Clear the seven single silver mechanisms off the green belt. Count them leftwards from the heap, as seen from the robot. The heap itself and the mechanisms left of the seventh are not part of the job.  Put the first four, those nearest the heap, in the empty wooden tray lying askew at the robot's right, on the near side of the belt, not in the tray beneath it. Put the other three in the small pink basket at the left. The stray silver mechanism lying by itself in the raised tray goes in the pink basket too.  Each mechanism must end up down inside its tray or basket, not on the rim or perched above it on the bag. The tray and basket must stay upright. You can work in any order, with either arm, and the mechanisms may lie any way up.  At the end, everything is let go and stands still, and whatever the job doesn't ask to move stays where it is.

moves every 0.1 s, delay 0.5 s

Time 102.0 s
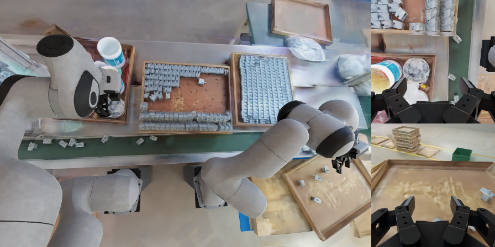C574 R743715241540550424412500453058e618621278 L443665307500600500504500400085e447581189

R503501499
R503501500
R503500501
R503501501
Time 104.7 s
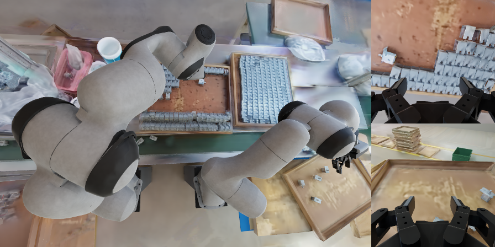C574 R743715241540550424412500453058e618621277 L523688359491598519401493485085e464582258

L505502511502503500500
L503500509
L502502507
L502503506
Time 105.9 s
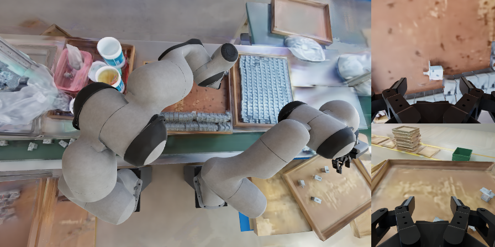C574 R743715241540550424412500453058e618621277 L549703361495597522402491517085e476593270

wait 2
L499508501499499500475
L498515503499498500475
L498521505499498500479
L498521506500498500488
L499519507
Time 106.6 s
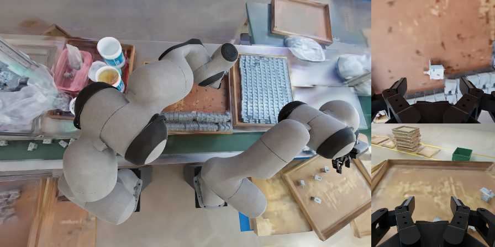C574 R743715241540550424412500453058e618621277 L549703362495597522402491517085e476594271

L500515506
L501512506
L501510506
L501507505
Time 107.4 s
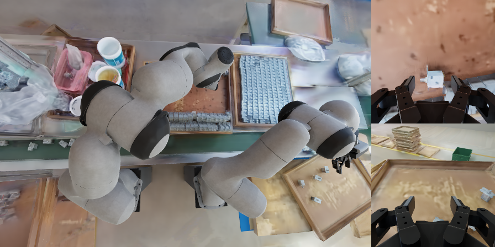C574 R743715241540551424412500453058e618621277 L548710363495598521402491517060e478597274

L501503502
L501501502
L501501502501497500460
L501501502501497500460
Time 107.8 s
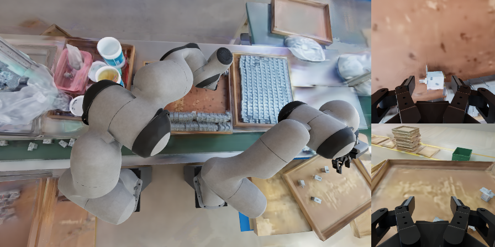C574 R743715241540551424412500453058e618621277 L548712364495598521402491517060e478598275

L501501501500498500460
L501501500500499500460
L501502499500500500460
L500501499500500500460
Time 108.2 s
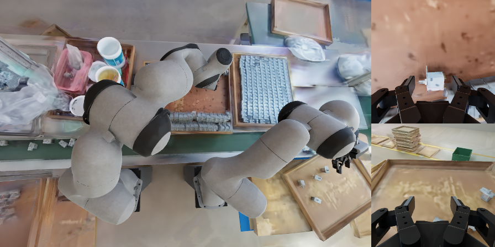C574 R743715241540551424412500453058e618621277 L548713364495598521402491517058e478598275

L500501499500500500460
hold
hold
hold
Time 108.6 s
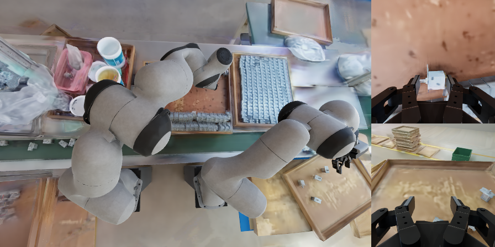C574 R743715241540551424412500453058e618621277 L548713365495597522401491515043e478599275

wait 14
L501490496
L501479494
L501469491
L501458489
L497449490499499500490
L493445491497499499490
L488444494497499498490
L484446496496500498490
L480449499496500497490
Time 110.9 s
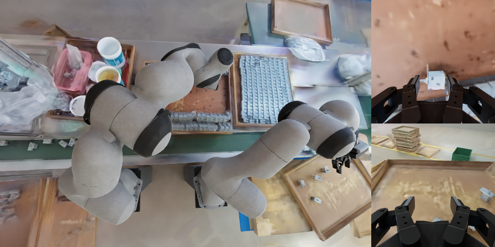C574 R743715241540551424412500453058e618621277 L549712365495597523401492515043e478598274

L478451500496501497490
L477452500496501496490
L477453499496501496490
L483463496496501498490
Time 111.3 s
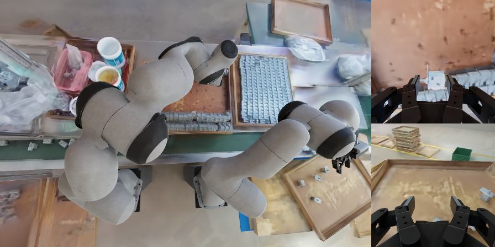C574 R743715241540551424412500453058e618621277 L550700364497597523401494513043e476594271

L488474492497502499490
L493483490497502500490
L496488489497503500490
L496489489497503501490
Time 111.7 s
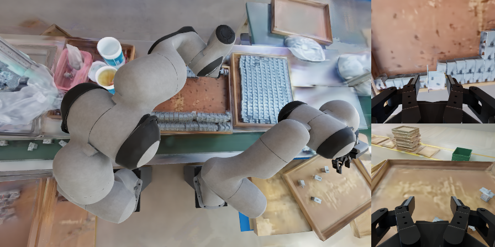C574 R743715241540551424412500453058e618621277 L546690367501598521401498511043e472590268

L495488490497502501490
L495488493
L495490496
L497494498
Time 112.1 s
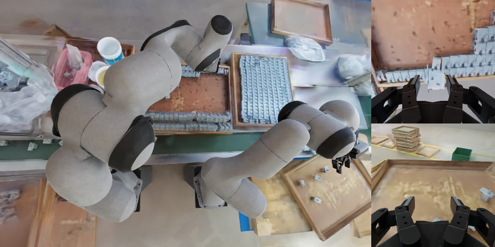C574 R743715241540551424412500453058e618621277 L543684369503598521401501510043e469588266

L498499499
L500502499
L501503499
L501502500
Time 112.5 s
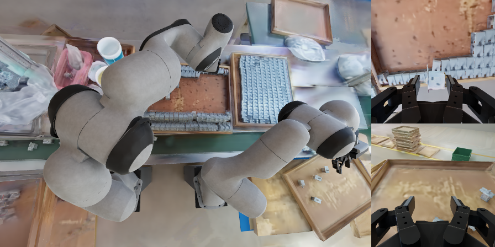C574 R743715241540551424412500453058e618621277 L542682366503598518401501512043e469587266

L501501501
L501500502
L501500502
L501500502
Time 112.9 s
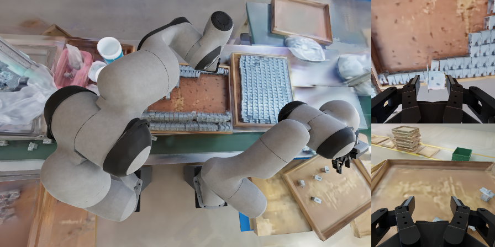C574 R743715241540551424412500453058e618621277 L541680366503598518401500512043e468586265

L501500502
L501500502
L483502513500497499490e496501503
L433506538499487499490e486500508
L357511567497474499490e470500514
L371510559497478500490e472500512
L312512561496469499490e459499513
L371508534498478499490e472499507
L316509524497468498490e461498504
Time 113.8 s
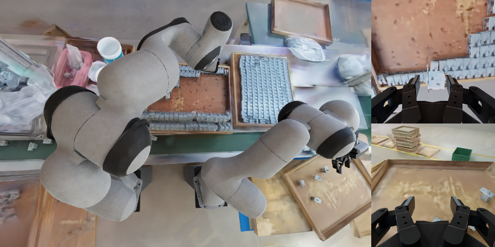C574 R743715241540551424412500453058e618621277 L539681367502598517401500510043e467586265

L371506510498477498490e473498501
L310506494498467497490e460497498
L365503489499476498490e471497496
L319502466500468497490e461496491
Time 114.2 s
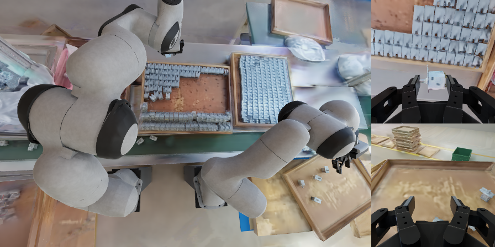C574 R743715241540551424412500453058e618621277 L493684386498599514402501482043e458586269

L378500470500477497490e474496491
L352499449501472497490e468495487
L404499462501481498490e480496490
L397498450501479498490e478496488
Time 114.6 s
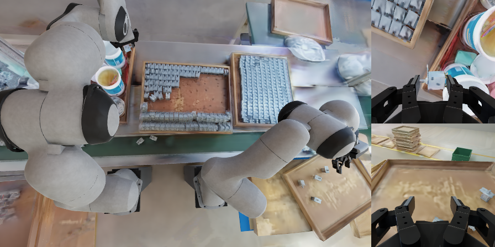C574 R743715241540551424412500453058e618621277 L441686391496599510412502453043e447586271

L421498456501483498490e483496489
L450498470501489499490e490497491
L479498484501495499490
L501498497
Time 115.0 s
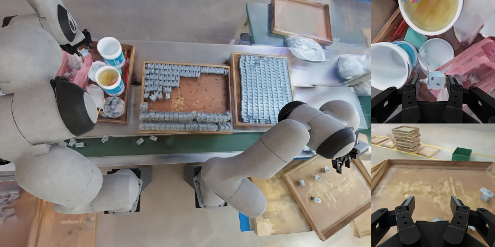C574 R743715241540551424412500453058e618621277 L392687380496600509430504429043e436586269

L510499502
L509499502
L506499501
L504499499
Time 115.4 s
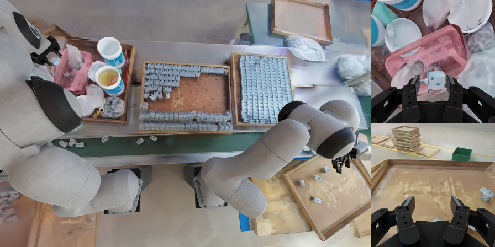C574 R743715241540551424412500453058e618621277 L366687367496600509444505417043e430585267

L501499499
hold
hold
hold
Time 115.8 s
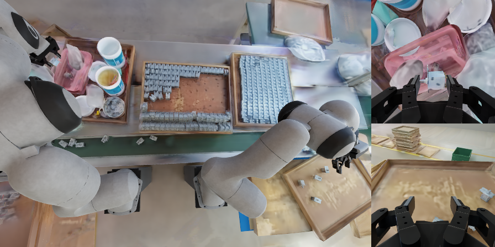C574 R743715241540551424412500453058e618621277 L367687367497600509444506417043e430585266

hold
hold
hold
hold
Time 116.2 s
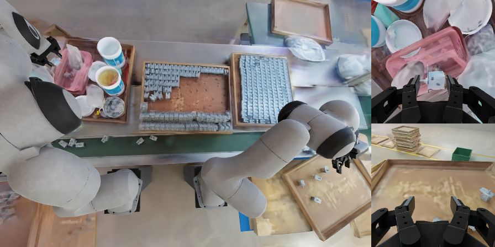C574 R743715241540551424412500453058e618621277 L368687367497600509444506418043e430585266

hold
L500515500
L499530500
L499540500
L498548501
L498552503
L498549504
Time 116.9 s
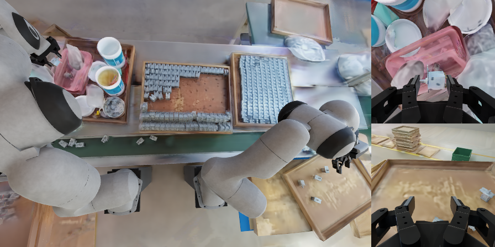C574 R743715241540551424412500453058e618621277 L368687367497599510444506418043e430585266

L498550504
L497550504
L497547504
L496548504
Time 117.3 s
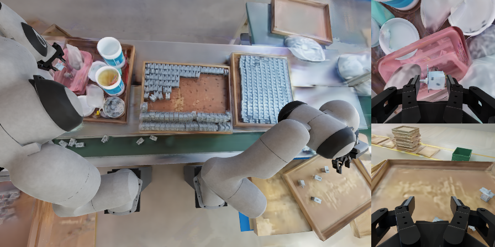C574 R743715241540551424412500453058e618621277 L368696365496599510445506417043e430587268

L496549504
L496546505
L496544505
L496537505
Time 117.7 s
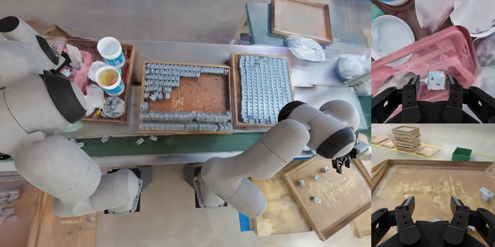C574 R743715241540551424412500453058e618621277 L368710365496599509445505417043e429591274

L496531506
L496523507
L496518508
L496512509501502499514
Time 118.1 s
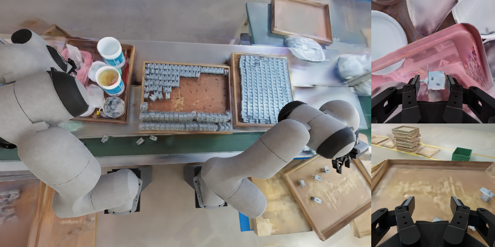C574 R743715241540551424412500453058e618621277 L368723365496599509445505417043e427596279

L496509510501502499514
L496507510501502499514
L497506509501502499507
L497506509
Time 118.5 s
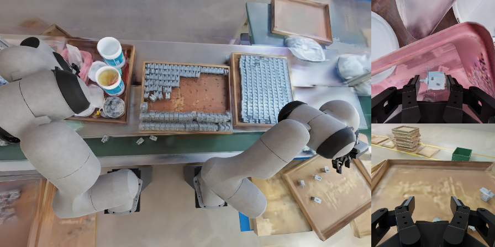C574 R743715241540551424412500453058e618621277 L368730364495600509445505417043e426599282

L497507508
L497507507
L497506505
L498503503
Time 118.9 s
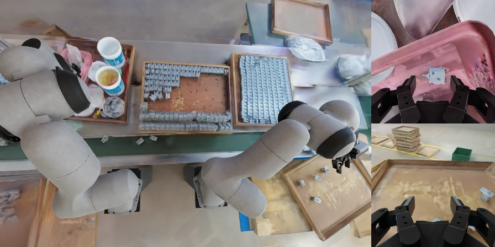C574 R743715241540551424412500453058e618621277 L367732364495599509445505417057e425600283

hold
hold
L502476499
L502454499
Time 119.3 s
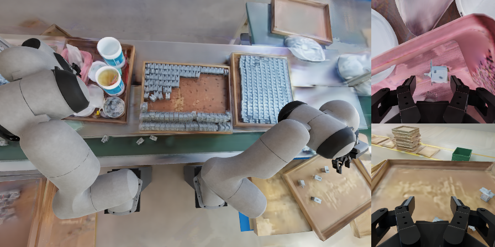C574 R743715241540551424412500453058e618621277 L367733365496599510444506417057e424601284

L502434497
L503419494
L504416490
L505420487497499500500
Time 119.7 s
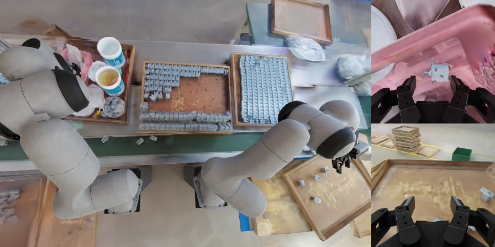C574 R743715241540551424412500453058e618621277 L366734367496599510444506418057e424602284

L505446486497498501500
L505470486496498501500
L504490486496498501500
L504500487496498501500
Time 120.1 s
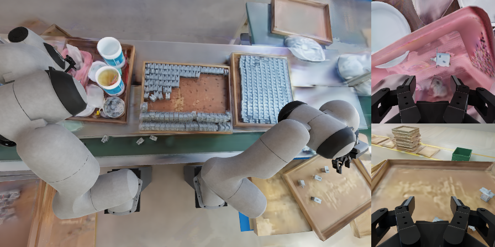C574 R743715241540551424412500453058e618621277 L365718369497599512443508418057e425597279

L503502487496498502500
L503502488496498502500
L503501489497498501500
L503499492
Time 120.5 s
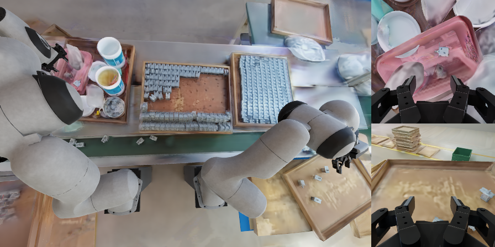C574 R743715241540551424412500453058e618621277 L366701369498599513442510419057e428590272

L502497495
L501496496
L501495498
L501497499
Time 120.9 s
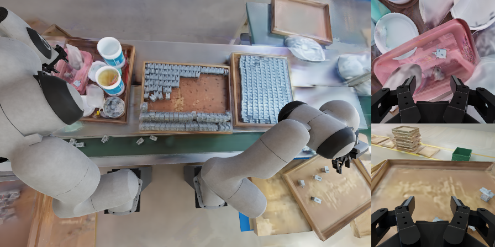C574 R743715241540551424412500453058e618621277 L366702368497599511443507418057e428590272

hold
hold
hold
hold
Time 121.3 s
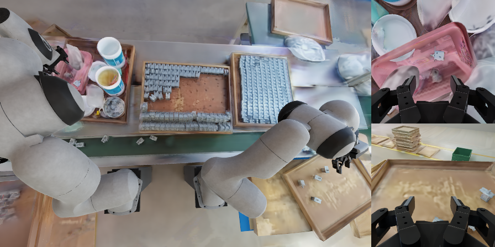C574 R743715241540551424412500453058e618621277 L366702366496599509444506417057e429589272

hold
hold
hold
hold
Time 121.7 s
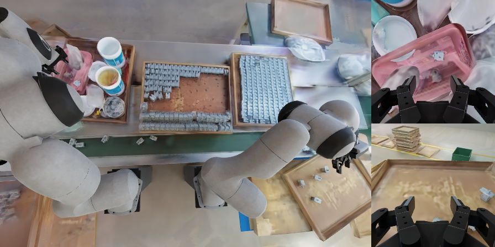C574 R743715241540551424412500453058e618621277 L367701366497599510444506417057e429588271

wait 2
L500502497500500499500e499500499
L504505485499498497500e498496493
L509510467499495493500e496490483
L517515445498491488500e495483470
L527516425499488484500e496476456
L539515409499485482500e500470444
L551513398499484481500e507468435
L561512392499484482500e516468429
L567511389498483484500e524470428
L569512390498484486500e531474430
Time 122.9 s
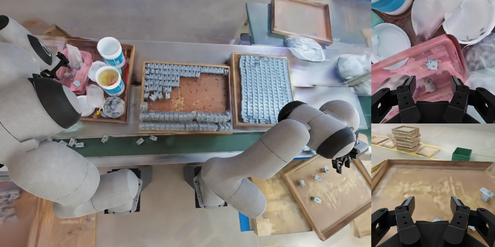C574 R743715241540551424412500453058e618621277 L368705360500600507446506416057e428588269

L566512395498484489500e537479435
L561512404498485492500e540484442
L552511416498487495500e540488451
L540509433499489497500e537492461
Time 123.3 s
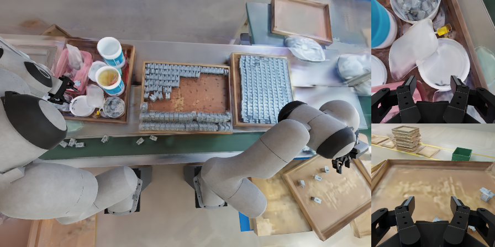C574 R743715241540551424412500453058e618621277 L381713329520598503463510408057e428580254

L525505455500492499500e529495472
L512501477502495501500e520497481
L502498492503497502500
L498497501504498502500
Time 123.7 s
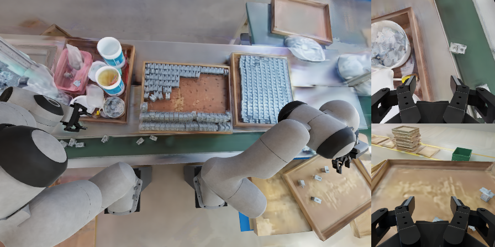C574 R743715241540551424412500453058e618621277 L401719298533594500479507403057e435574238

L497497503503498502500
L497498503503498502500
L497499503503498502500
L498499502503498501500
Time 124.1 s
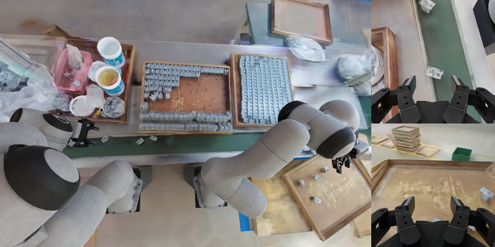C574 R743715241540551424412500453058e618621277 L410721283537593499486504401057e442573231

hold
hold
hold
hold
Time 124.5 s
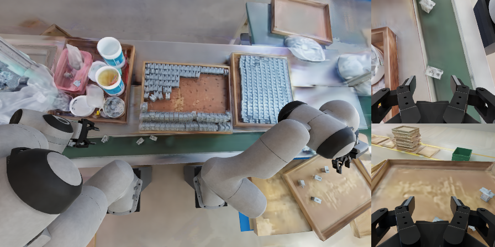C574 R743715241540551424412500453058e618621277 L410721283536593500486505401057e443573230

hold
hold
L505512500498503502471
L508522500496506504471
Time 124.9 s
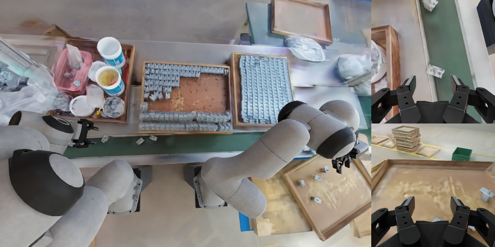C574 R743715241540551424412500453058e618621277 L410721283535594502488507401057e444572229

L509522500496506504475
L510525501496504502485
L509525502497502500494
L509525503
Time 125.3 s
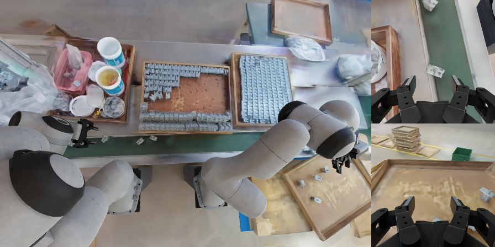C574 R743715241540551424412500453058e618621277 L410721283534594503488507401055e444572229

L507521503
L507519503
L506516503
L506515504
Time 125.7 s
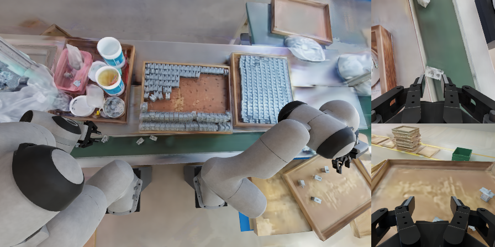C574 R743715241540551424412500453058e618621277 L412725283530595499483505402028e442573232

L506515504
L505513504
L505513504
L505513504
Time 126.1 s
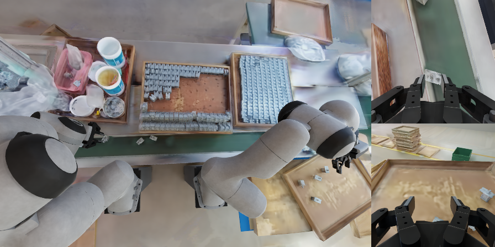C574 R743715241540551424412500453058e618621277 L413730283530595499483504402028e438574237

L504511504
L503509504
L502507505
L502506505
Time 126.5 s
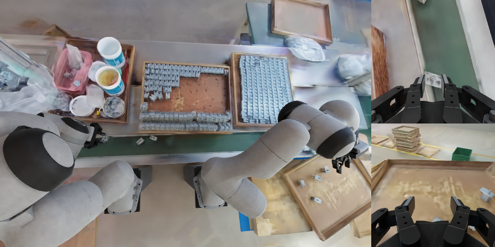C574 R743715241540551424412500453058e618621277 L414733282531595499483504402028e436574240

L501505506
L500504505
L499503503
L498501501
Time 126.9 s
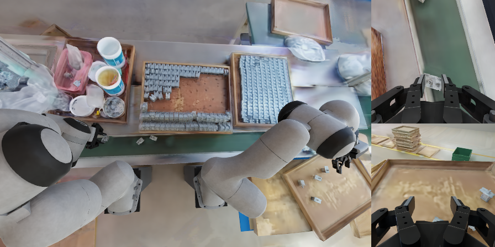C574 R743715241540551424412500453058e618621277 L415734282531595498483504402028e435575242

hold
hold
L500498499500500500472
L501498499500500500472
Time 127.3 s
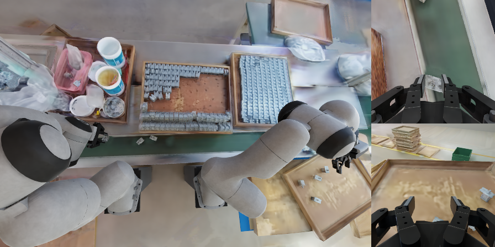C574 R743715241540551424412500453058e618621277 L416736283531595497482503402028e434575244

L501498500500501500476
L501498499500501500486
L501499499500500500494
L501499499500500500494
